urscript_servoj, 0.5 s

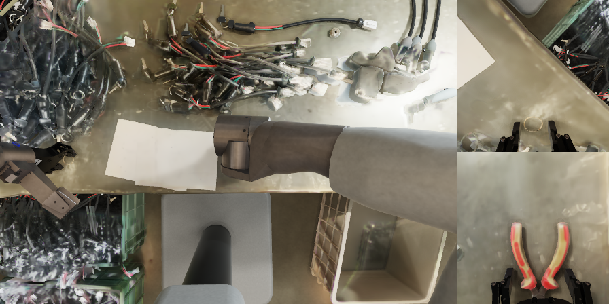R joints 105 15 -137 -98 -100 -57 -18, 347 -130 14, -3 -17 -98, -99 14 0, 70. L joints -91 75 117 -107 14 -13 -64, 332 348 15, 0 0 -100, -69 73 0, 38. Camera 316 -66 699, 4 1 -100, -2 -100 -1
servoj([1.8398, 0.2548, -2.3874, -1.7017, -1.7498, -1.0008, -0.3179]) # right
rq_move(0) # right
servoj([-1.5892, 1.3153, 2.0400, -1.8756, 0.2513, -0.2189, -1.1191]) # left
rq_move(116) # left

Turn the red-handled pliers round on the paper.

servoj([1.8357, 0.2556, -2.3863, -1.7036, -1.7480, -1.0019, -0.3116]) # right
servoj([-1.5863, 1.3126, 2.0415, -1.8757, 0.2543, -0.2144, -1.1155]) # left
rq_move(121) # left
